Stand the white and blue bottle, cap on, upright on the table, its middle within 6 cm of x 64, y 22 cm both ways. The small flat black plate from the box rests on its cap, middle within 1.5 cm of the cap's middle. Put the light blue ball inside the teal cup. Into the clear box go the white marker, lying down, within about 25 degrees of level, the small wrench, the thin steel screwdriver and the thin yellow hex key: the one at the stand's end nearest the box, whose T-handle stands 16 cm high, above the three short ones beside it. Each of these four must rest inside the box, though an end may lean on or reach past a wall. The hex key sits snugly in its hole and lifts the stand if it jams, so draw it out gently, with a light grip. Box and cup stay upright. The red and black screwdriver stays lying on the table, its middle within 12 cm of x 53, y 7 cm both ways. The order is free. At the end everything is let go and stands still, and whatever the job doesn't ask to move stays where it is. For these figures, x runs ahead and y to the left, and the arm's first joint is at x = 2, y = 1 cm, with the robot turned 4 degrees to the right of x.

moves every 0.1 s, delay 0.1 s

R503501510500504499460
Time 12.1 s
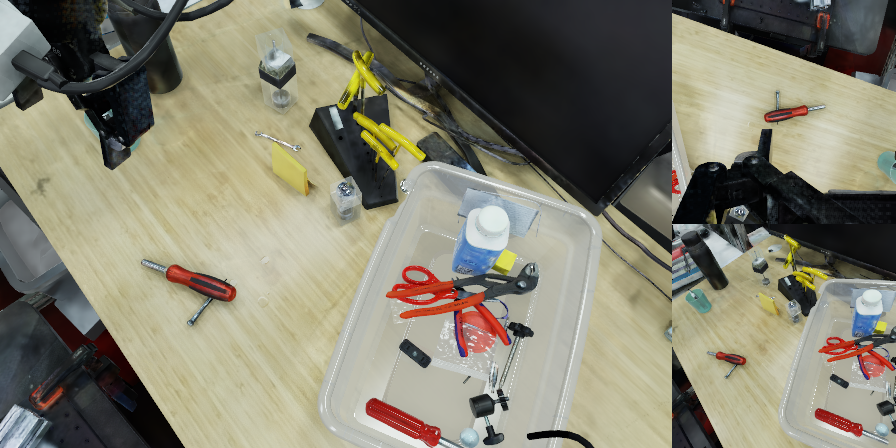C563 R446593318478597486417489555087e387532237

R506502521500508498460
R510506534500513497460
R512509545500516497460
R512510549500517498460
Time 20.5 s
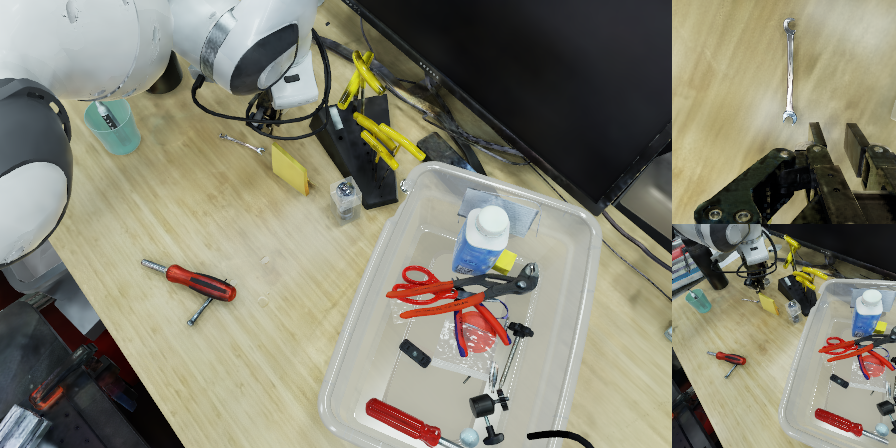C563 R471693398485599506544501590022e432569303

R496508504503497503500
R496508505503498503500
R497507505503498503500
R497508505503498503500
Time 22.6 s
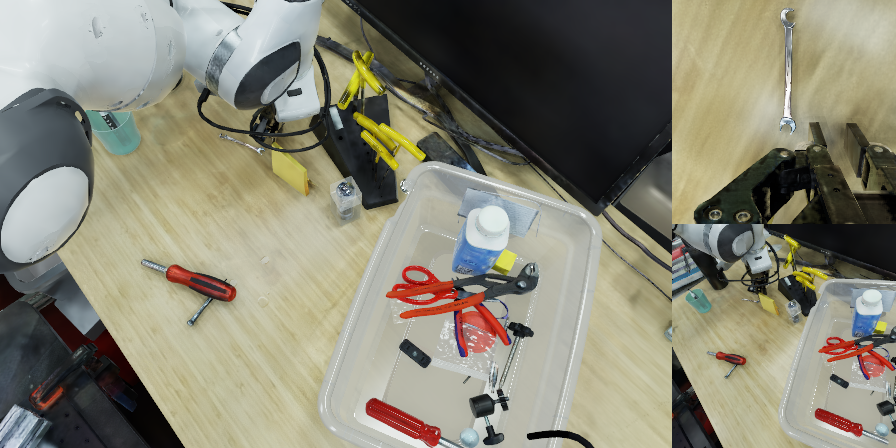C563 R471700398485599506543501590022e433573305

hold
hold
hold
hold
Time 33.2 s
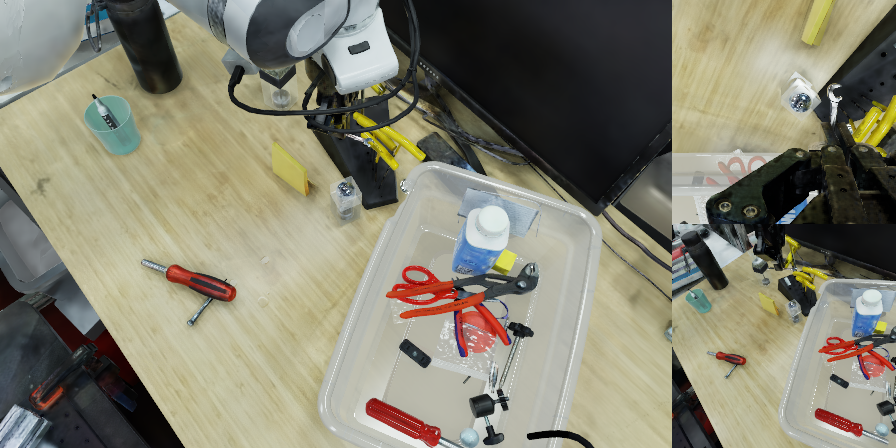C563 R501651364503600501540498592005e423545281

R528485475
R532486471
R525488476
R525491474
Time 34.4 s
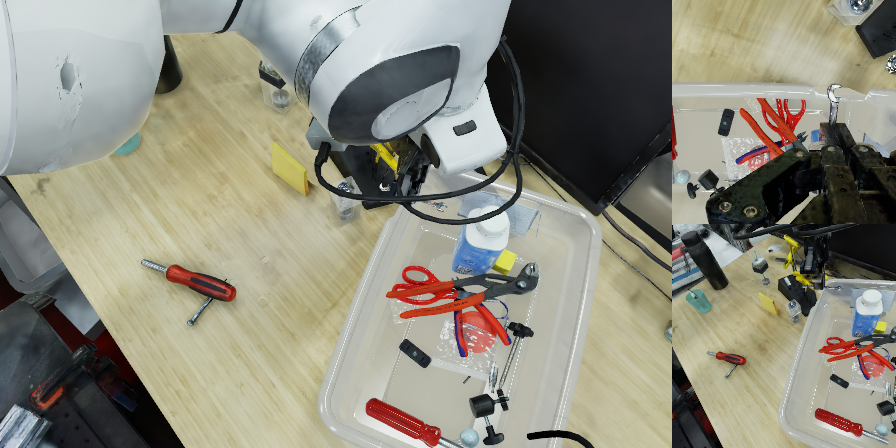C563 R523651338502600500539499592005e429545275

R514516470
R514520465
R511515472
R510517471
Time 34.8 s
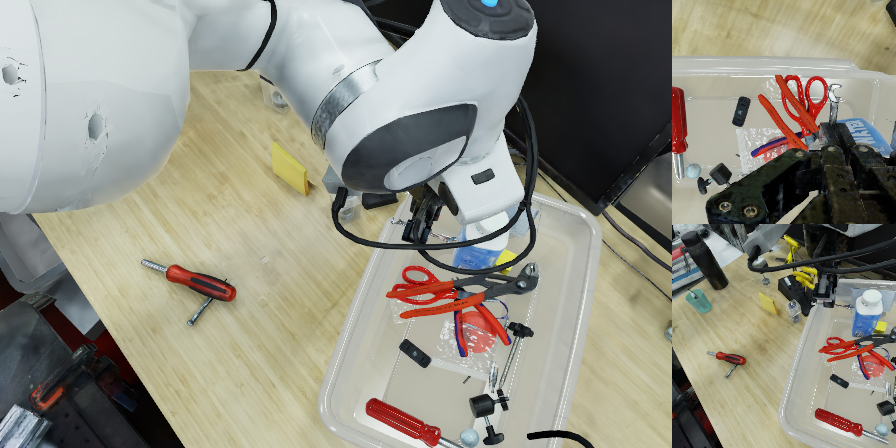C563 R526658327501600500539500592005e431545274

R508519471
R508524467
R506519473
R505521472
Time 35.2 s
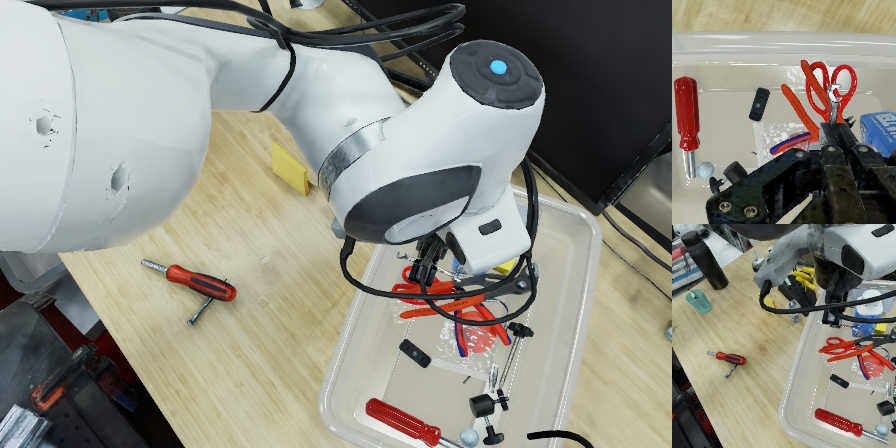C563 R528664320501600500539500592005e432545272

R504522471
R504526468
R504520475
R503522474
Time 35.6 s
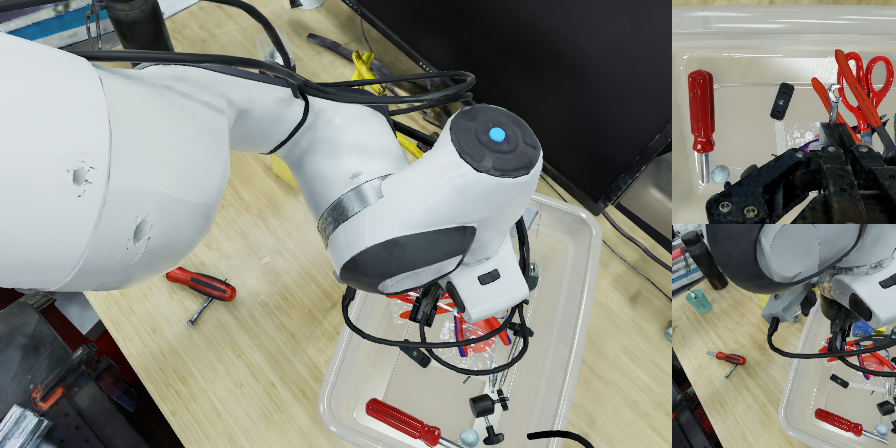C563 R528671311501600500539500592005e434546271

R502523473
R501528469
R501521475
R500523475
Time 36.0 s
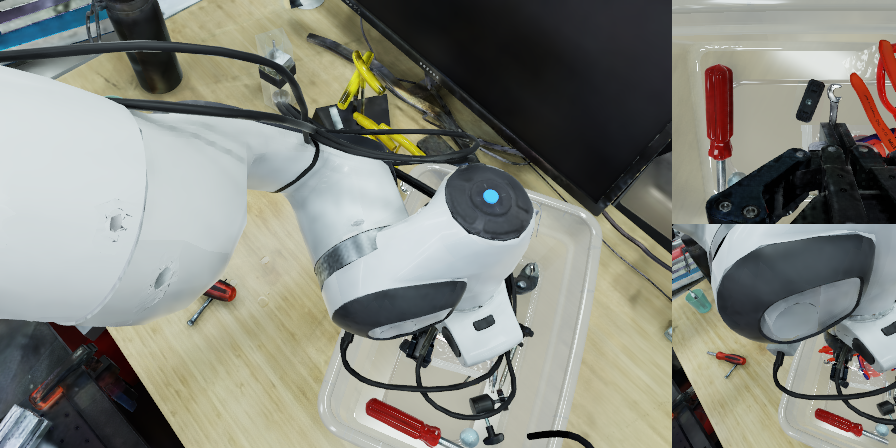C563 R527679303501600500539500592005e436547271

R499525475
R499526474
R498526474
R499523477
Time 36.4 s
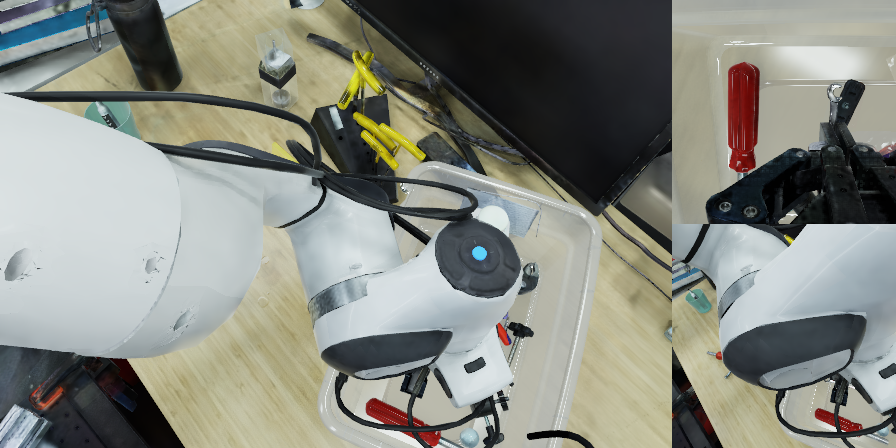C563 R526687295501600500539500592005e438548270

R499519482
R500512489
R501510493
R502509496
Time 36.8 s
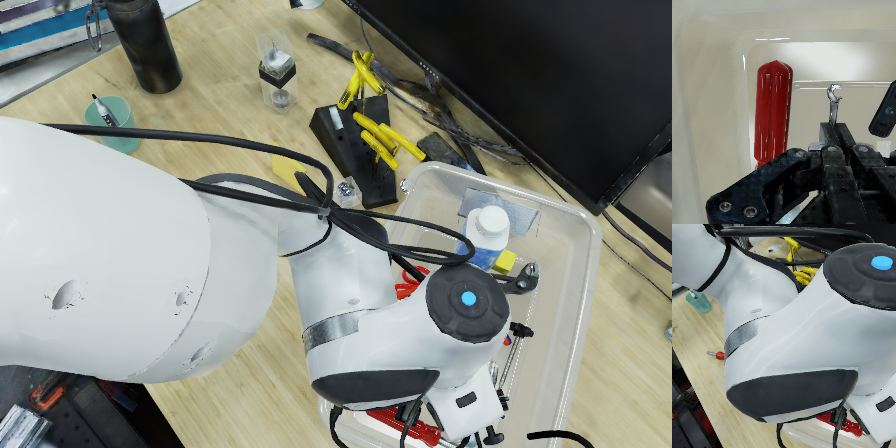C563 R525694289501600499539500592005e441550270

R502509497
R502509498
R502509499
R502508501
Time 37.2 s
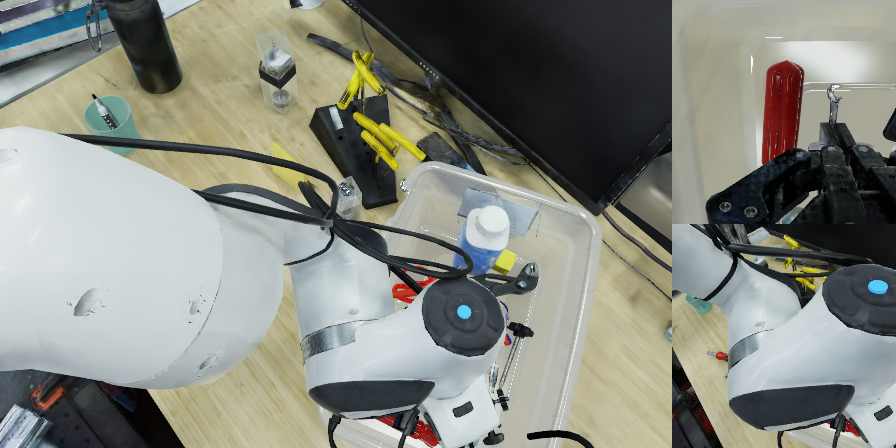C563 R524697287501600499539500592005e442551270

R502508502
R502507502
R503504502
R503502502
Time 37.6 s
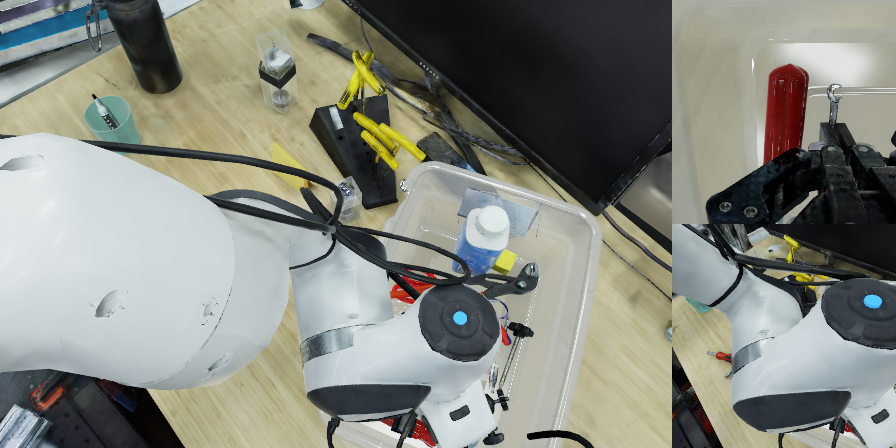C563 R524699286501600499539501592005e443552271

R503500503
R504499503
R504499503
R504499503
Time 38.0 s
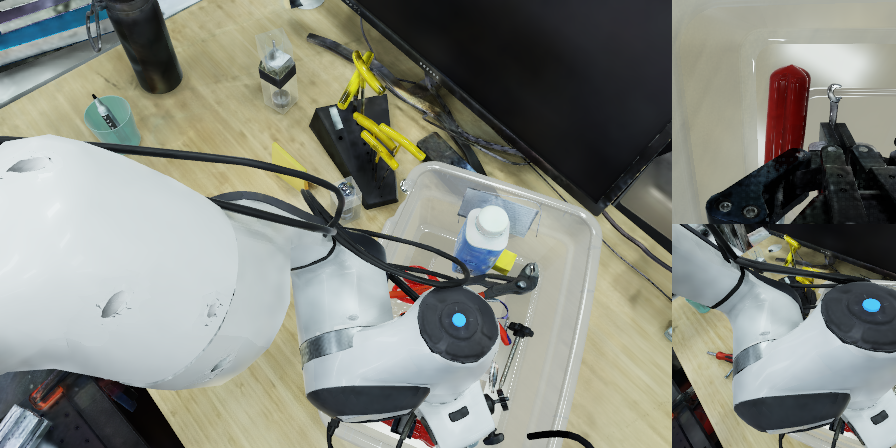C563 R524700286501600499539500592005e444553271

R503498502
R503498502
R502498502
R502498502
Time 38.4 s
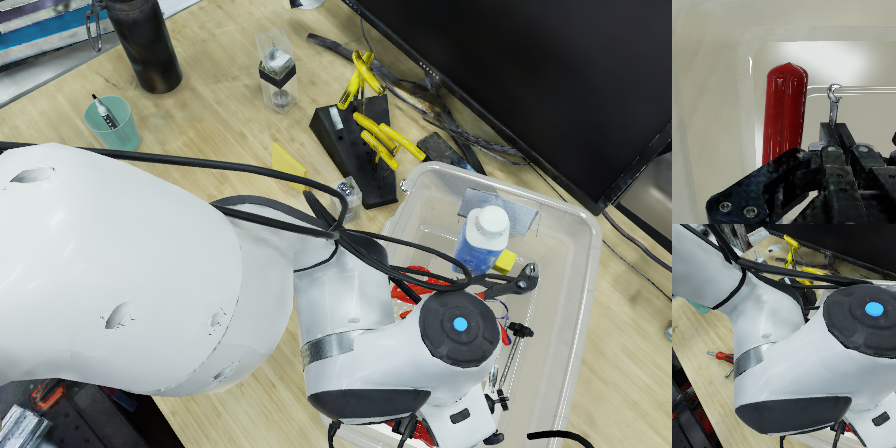C563 R525700287501600500539499592005e444553270

hold
hold
hold
hold
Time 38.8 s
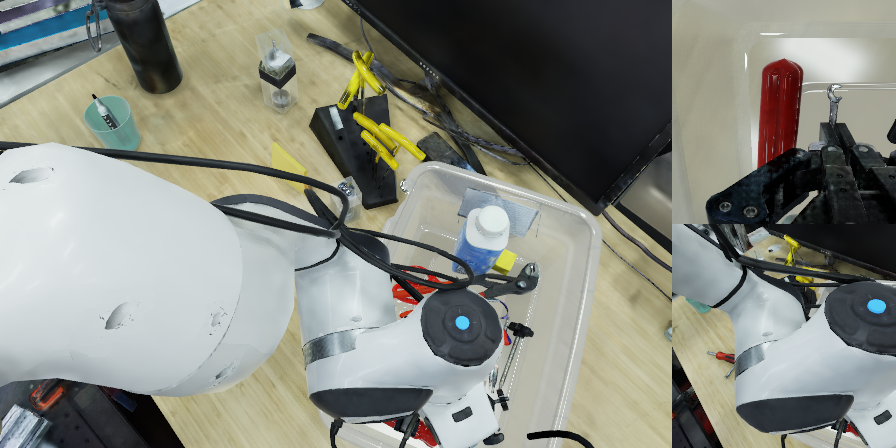C563 R525699287502600501539499592005e444553270

hold
R498500500500500501514
R498500500500500501514
R499500500500500501513
R498500499500500501505
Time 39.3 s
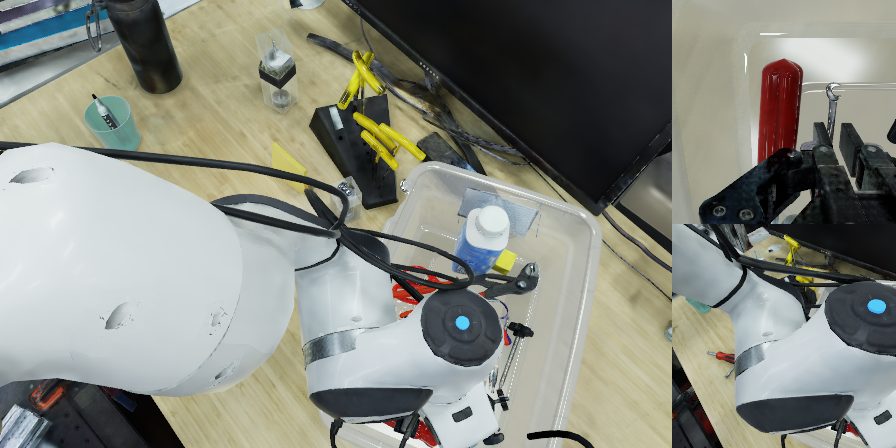C563 R525699287502600501539499592017e444553270

R499500499
hold
hold
hold
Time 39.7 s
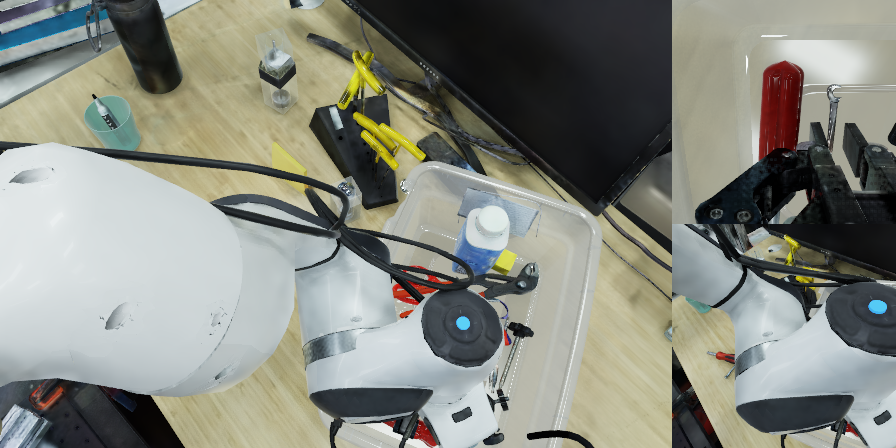C563 R525699287501600501539499592020e444553270

hold
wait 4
R499490502
R498480504
R495469512500492499500
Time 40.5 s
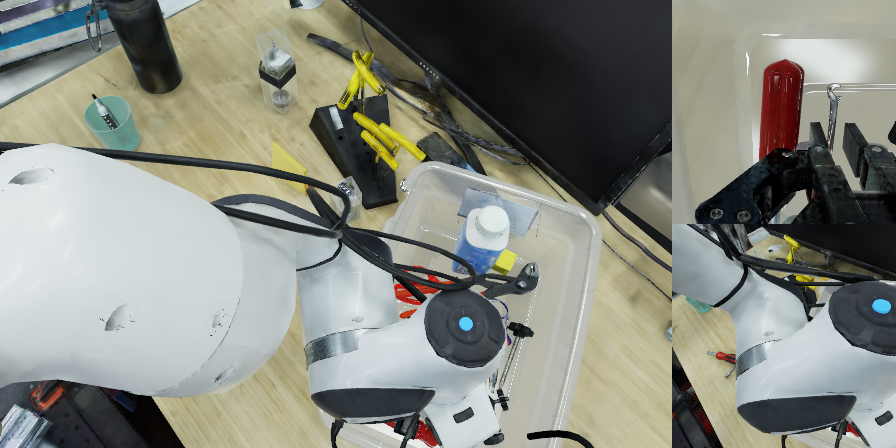C563 R525699287501600501539499592020e444552270

R491461519500486499500
R489457527499479499500
R487456531499476499500
R490457534499474499500
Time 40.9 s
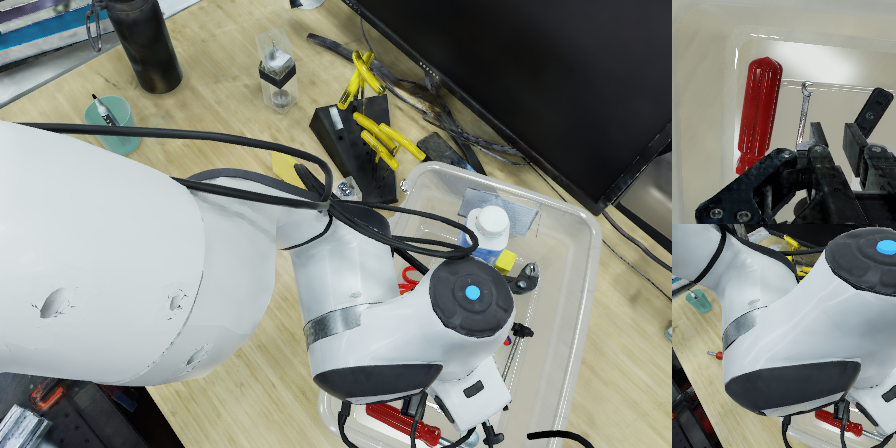C563 R525690293501600502526498596020e440549268

R493458534498473499500
R498462531498473499500
R502466528498473498500
R506470526498473498500
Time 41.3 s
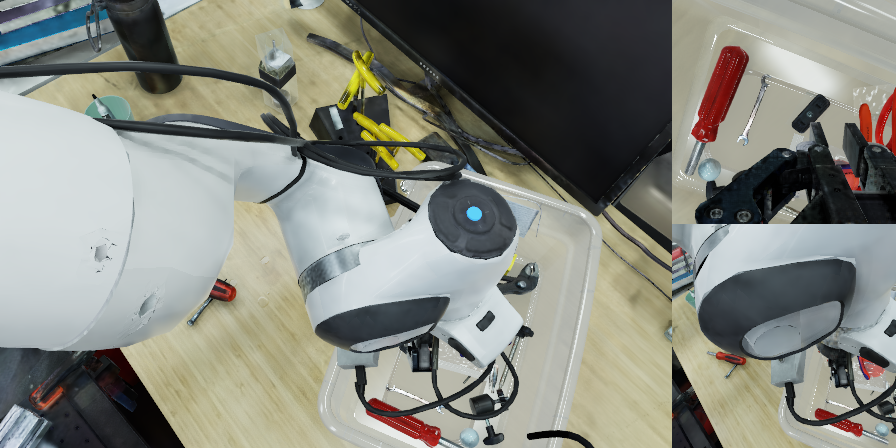C563 R524678304500600503500497600020e434545268

R509472525498473498500
R512473526498473499500
R515473526498473499500
R519474527498473499500
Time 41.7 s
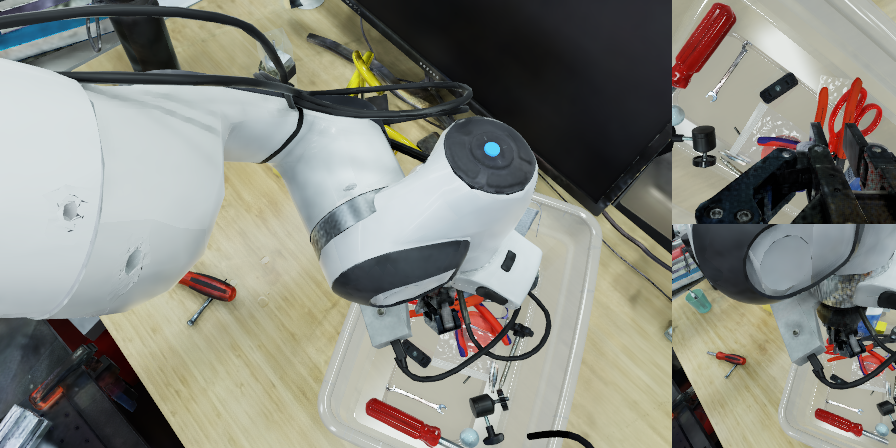C563 R526669312500600504473496596020e433544268

R522477527498473498500
R525481526498473498500
R527485525498474498500
R528487524498474498500
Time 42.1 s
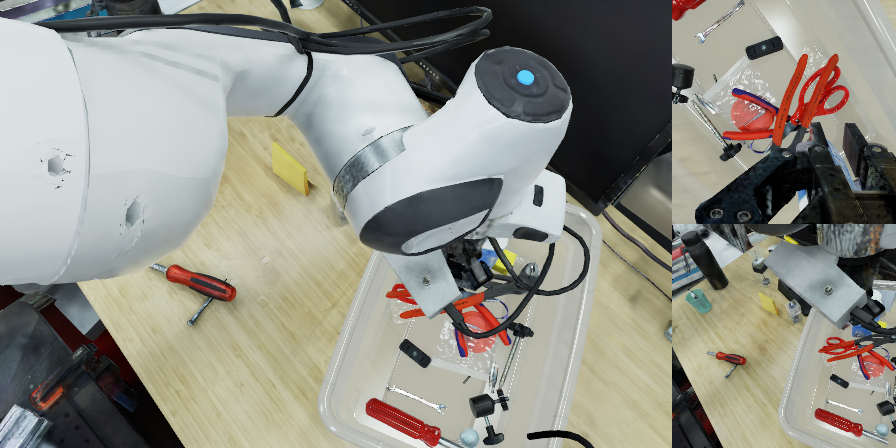C563 R531660321500600505447496585020e434545269

R528489524497474498500
R528491523497473498500
R528492522497473498500
R528494521498474499500
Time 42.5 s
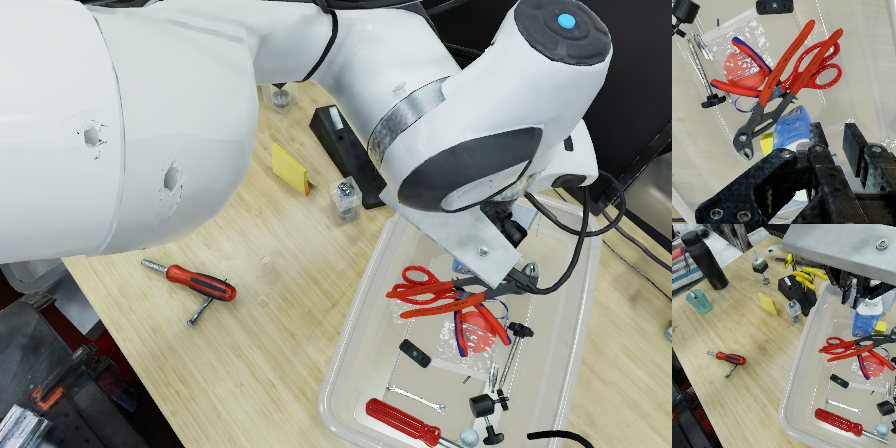C563 R537654327500600505426497568020e438549271

R528495519498476499500
R524498514498481498500
R522501512498483498500
R520502510498485498500
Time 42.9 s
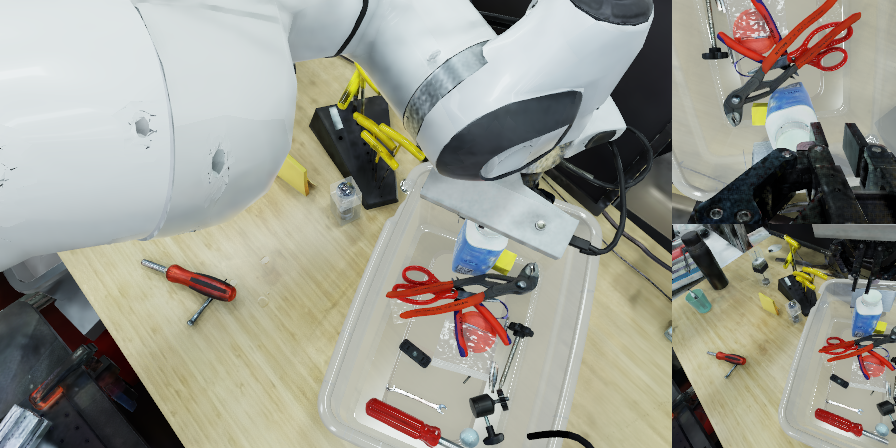C563 R543651332499600505413496549020e443553273

R518502510498486498500
R515503507497489498500
R514504507497490498500
R514504507498489498500
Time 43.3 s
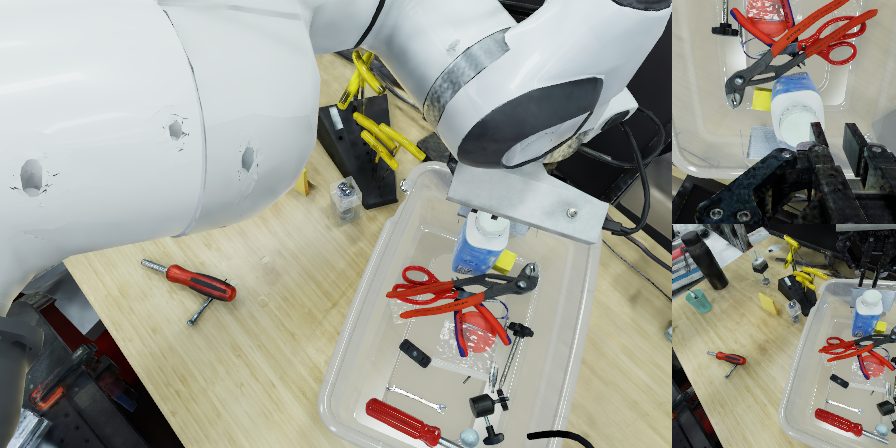C563 R546650334498600505407497537020e446556274

R514504507498490498500
R514504505498490498500
R514505505498491498500
R512505504498493498500
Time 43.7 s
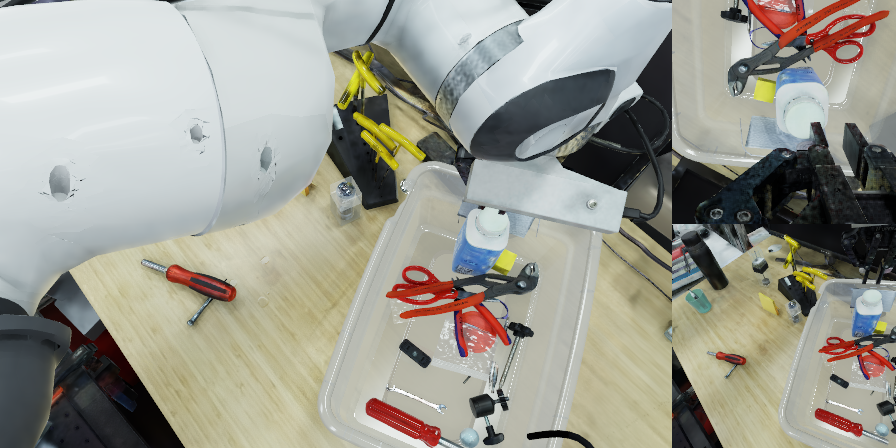C563 R548650335498600505404497527020e448558275

R509505503498496498500
R507505502497498498500
R506505502497499498500
R506505502498500498500
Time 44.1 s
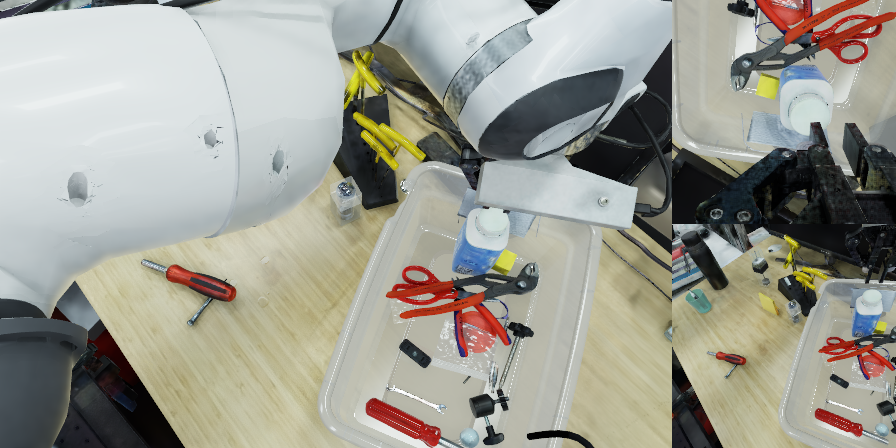C563 R549650335498600505403497523020e449559275

R506505502498500498500
R505505502
R504503502
R503502502
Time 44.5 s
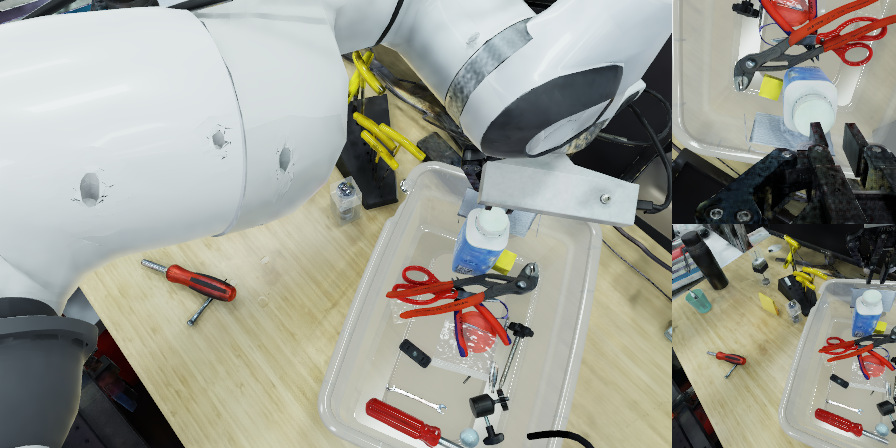C563 R550651336499600503402498521020e449560275

hold
hold
hold
hold
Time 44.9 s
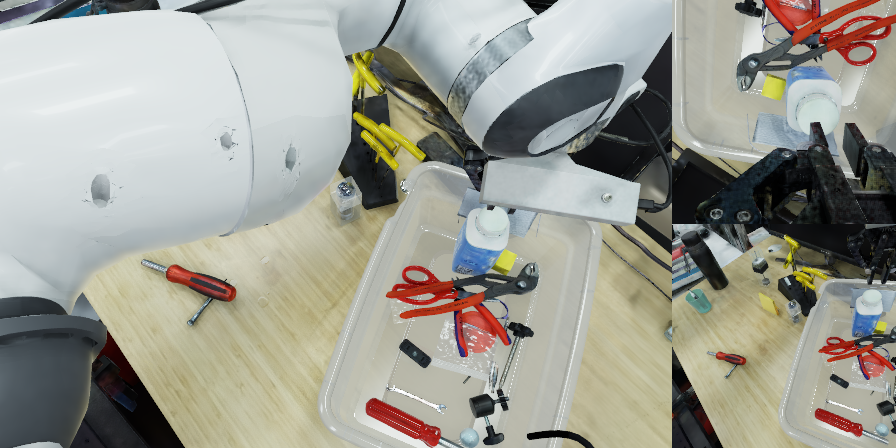C563 R551651336499600503402498522020e450561276

hold
hold
hold
R500509500500499499540
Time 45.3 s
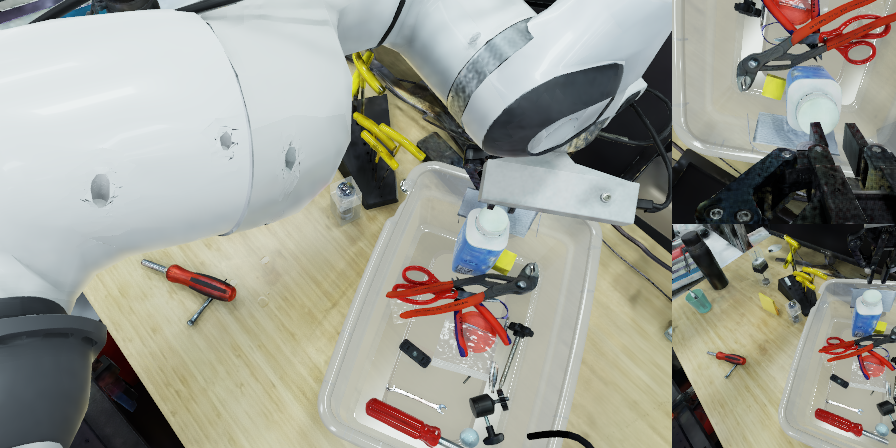C563 R551651336499600503403498523020e450561276

R501518500500499499540
R502532501500499500540
R503543501500499500540
R502539501500499500540
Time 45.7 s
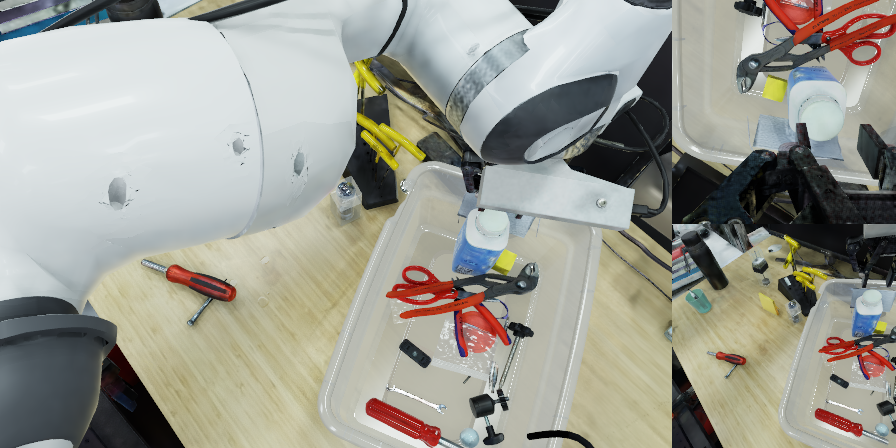C563 R551656336499600503403499523045e451562276

R502537500500499499537
R501531500500499499529
R500526500500499499520
R499518499500499499511
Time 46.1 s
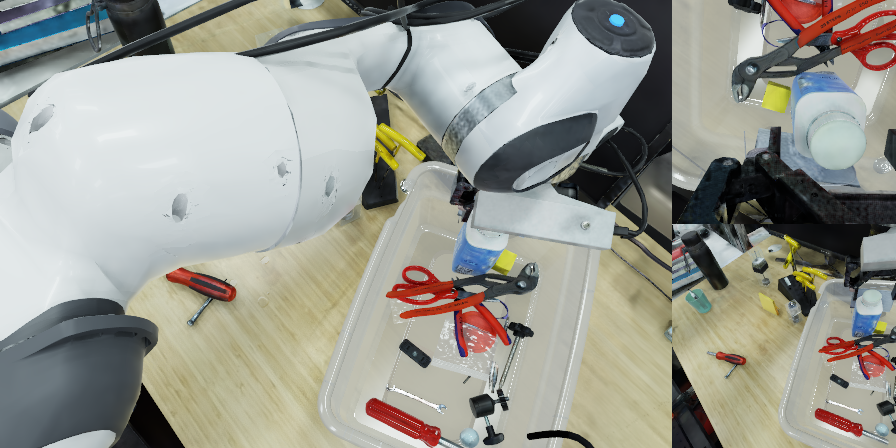C563 R552667336499600503403498523080e454566278

R498515499
R498513499
R498513498
R498513498
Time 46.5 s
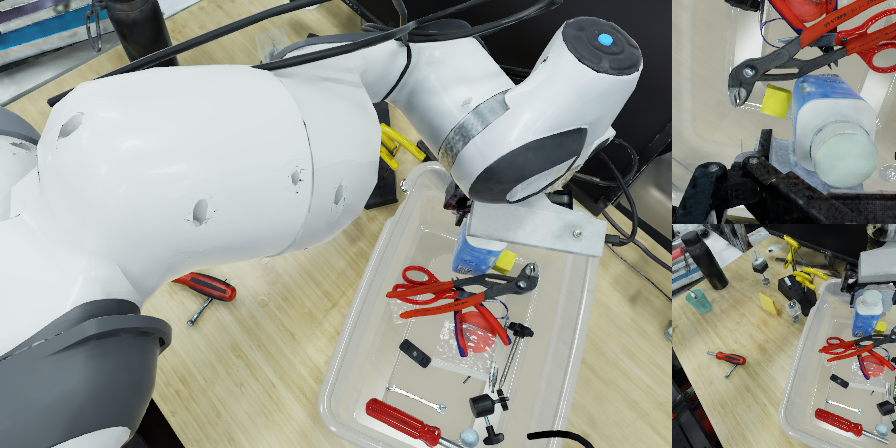C563 R552671337499600503403499523087e455568278

R498512498
R499511498
R499511498
R499510498
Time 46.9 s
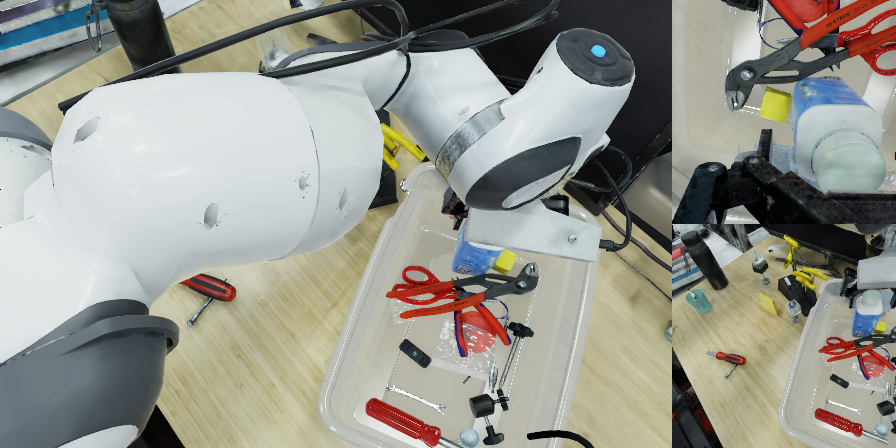C563 R552674337499600503403499523087e455569278

R498508498
R498506498
R498503498
R498502498
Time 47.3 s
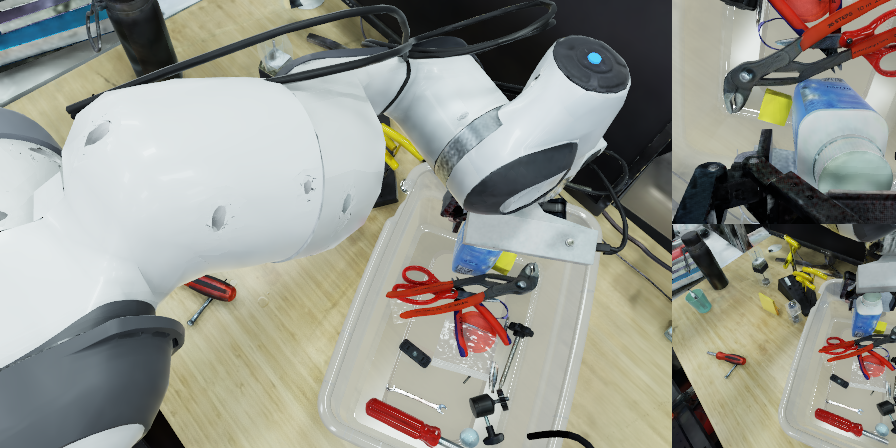C563 R552676337499600503403498523087e456570279

R499502498
R498502498
R499500498
R499499497
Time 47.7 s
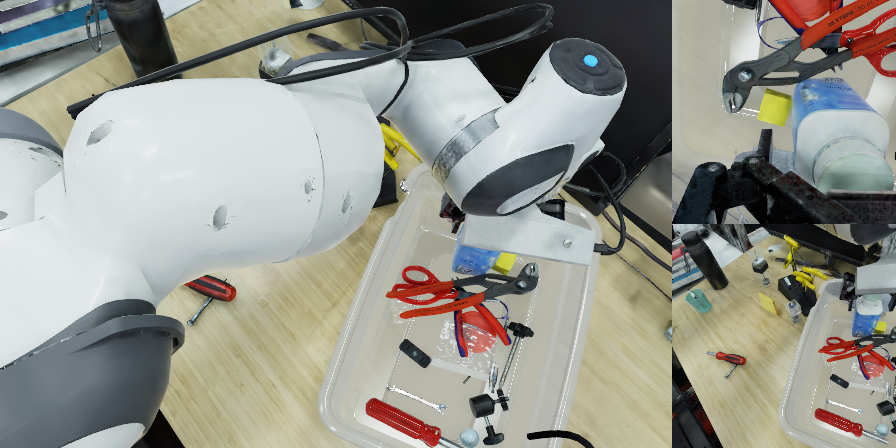C563 R552677337500600503403499523087e456570279

R500498497
R499498498
R499497498
R499497499
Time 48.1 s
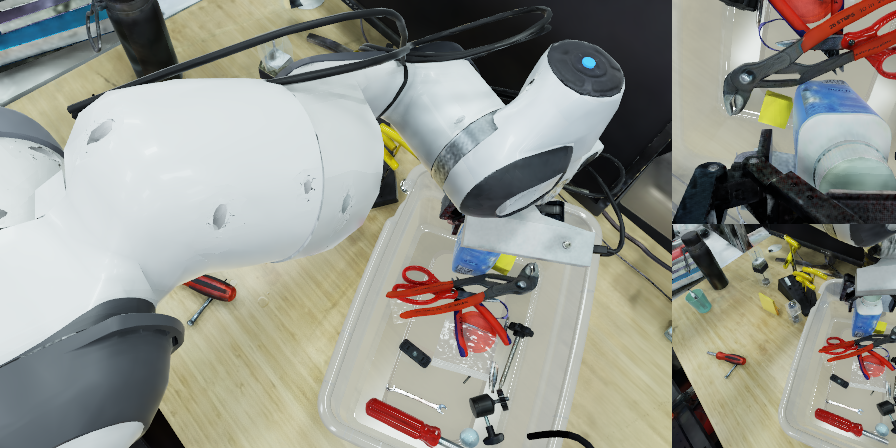C563 R552677336500600503403499523087e456570279

R499497499
R499498499
hold
hold
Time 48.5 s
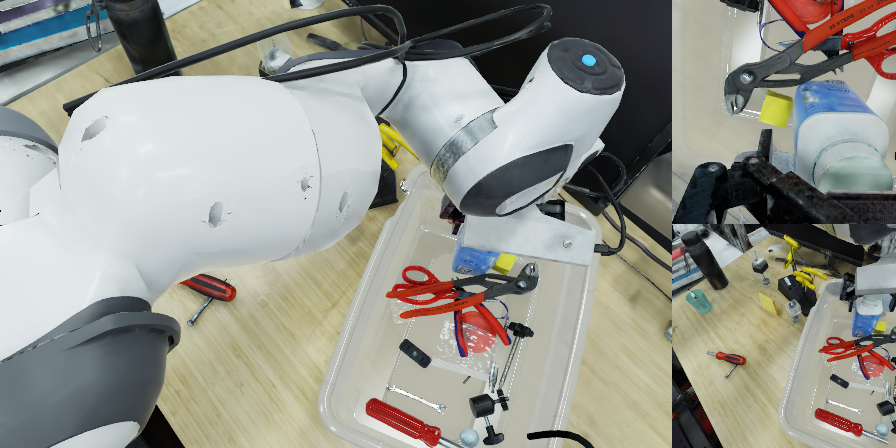C563 R552677336500600503403500522087e455569279

hold
hold
hold
R500500501500500501460
R500500501500500501460
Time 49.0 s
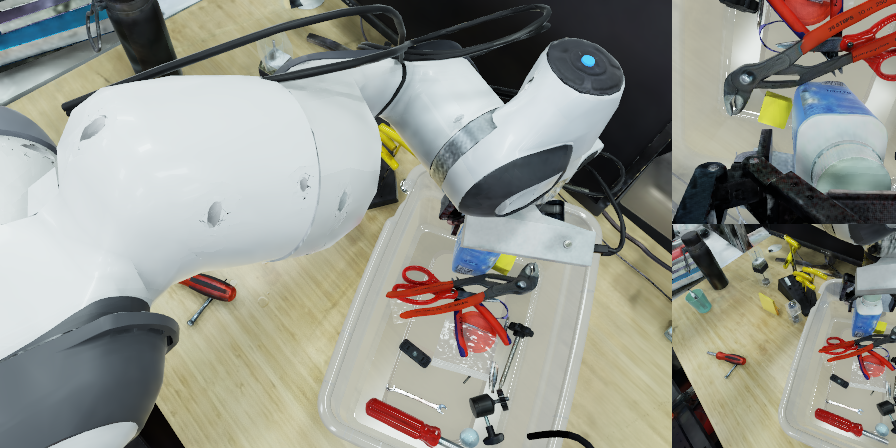C563 R552677336500600503402500522086e455569279

R500500501500500501460
R500500501500500501460
R500500501500500501460
R500500501500500501460
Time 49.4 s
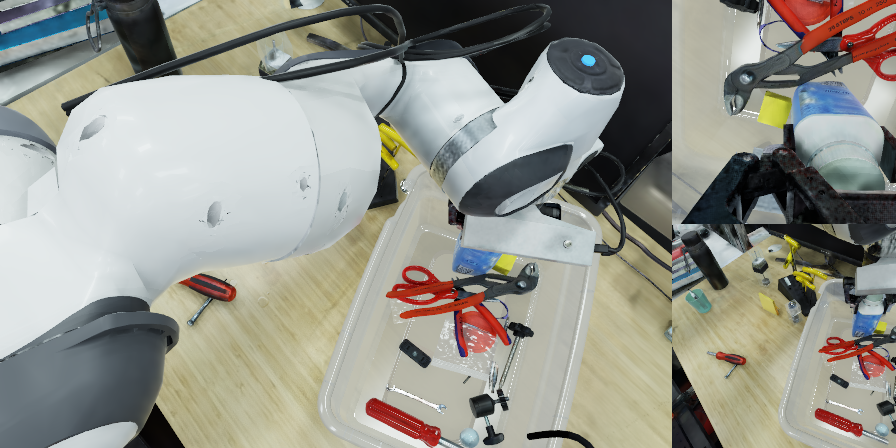C563 R552677336500600503402500522059e455569279

R500501501500500501460
R500501501500500501460
hold
hold
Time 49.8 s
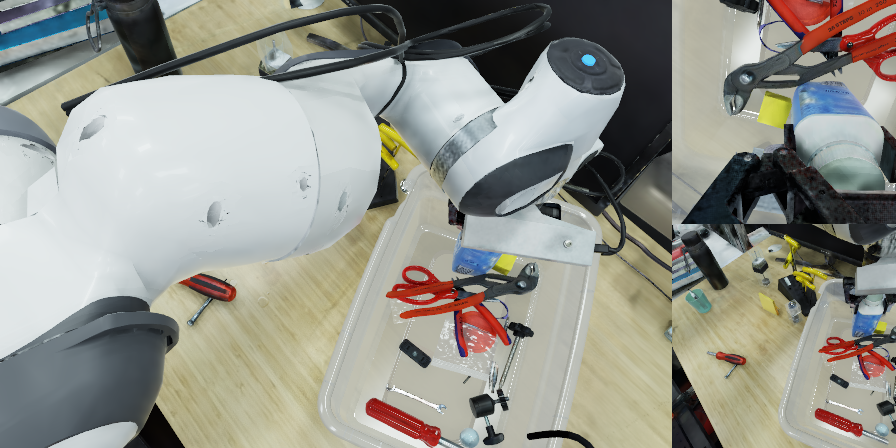C563 R552677336500600503402499522058e455569279

hold
hold
R501501502
R501501502
